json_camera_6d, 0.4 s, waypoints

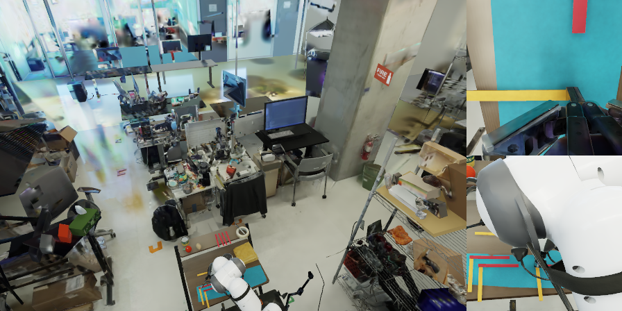R -41 1018 2067, 0 83 56, -32 -53 78, 0. Camera 2040, 0 -82 -57
{"arm": {"position": [-0.041, 1.018, 2.067], "rotation": [-0.946, 0.184, -0.266, -0.324, -0.530, 0.784], "gripper": 0.000}}

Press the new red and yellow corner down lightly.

{"arm": {"position": [-0.040, 1.018, 2.071], "rotation": [-0.945, 0.191, -0.267, -0.328, -0.536, 0.778], "gripper": 0.000}}
